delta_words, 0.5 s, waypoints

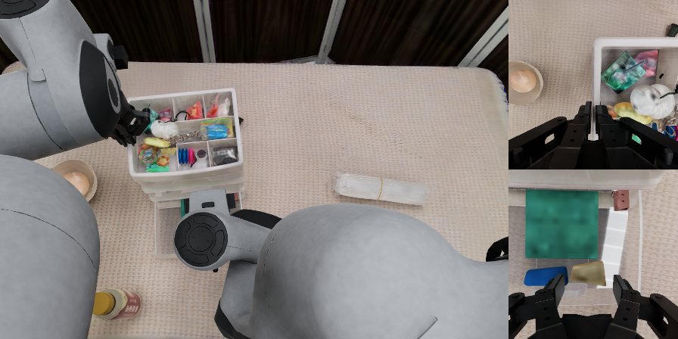R -73 786 143, -2 98 17, 99 0 12, 55. L -236 608 301, 1 100 1, 99 -1 12, 5. Camera 841, 0 93 36, 100 0 0

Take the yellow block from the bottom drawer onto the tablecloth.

R left 2 down 6 away 5 tipaway 0 L right 0 close 5
